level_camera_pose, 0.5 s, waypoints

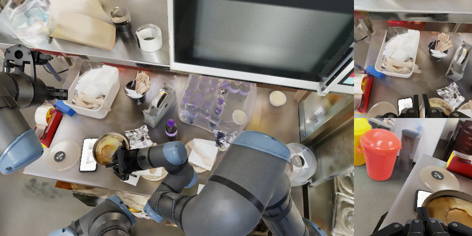R -258 913 259, -84 54 1, -13 -23 96, 3. L -336 588 375, 5 86 51, 99 0 -10, 8. Camera 1040, 0 89 45, 100 0 0
R436728315416554501487477596003 L416647344505586551599500490008

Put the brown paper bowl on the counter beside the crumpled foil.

R433742315416554500485477596000 L416647344505586551600500490008
